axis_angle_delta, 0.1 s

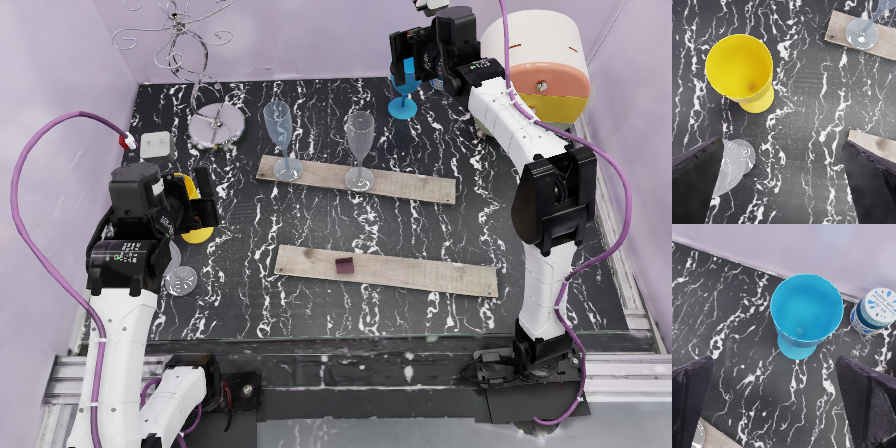R 584 -154 237, 87 26 -43, 29 -96 1, 91. L 270 293 260, 83 2 -55, 4 -100 2, 90. Camera -174 47 962, 47 -1 -88, -8 -100 -3

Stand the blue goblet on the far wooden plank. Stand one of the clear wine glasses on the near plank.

right position: 2.8 -1.6 -1.5; rotation: 0.22 -0.41 -0.88 4.0; gripper: 9.1
left position: -3.2 2.5 -1.8; rotation: -0.01 0.83 0.56 7.6; gripper: 9.1
